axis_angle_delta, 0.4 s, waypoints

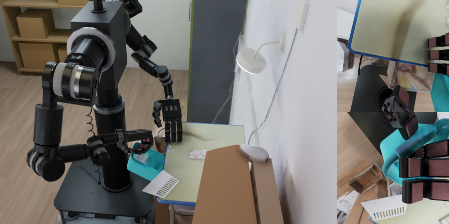R 169 -155 39, -14 64 -76, 96 -9 -26, 0, tips -17 93 159, -22 107 137, -23 97 87, -20 118 64. L 294 78 37, -68 -54 -50, -73 46 49, 94, tips -30 -94 162, 12 -193 195, 9 -214 168, 4 -236 141. Camera 503 -1621 1334, -9 82 -56, 99 11 0

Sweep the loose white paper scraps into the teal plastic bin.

right position: 0.0 0.0 0.0; rotation: -0.44 -0.89 0.13 0.1; thumb: 0.0 0.0 0.1; index: 0.0 -0.1 -0.1; middle: 0.1 -0.1 -0.1; ring: 0.1 -0.1 -0.1
left position: 0.4 -2.1 0.1; rotation: -0.23 0.97 -0.10 0.4; gripper: 9.5; thumb: 0.0 0.0 0.0; index: 0.0 0.0 0.0; middle: 0.0 -0.1 0.0
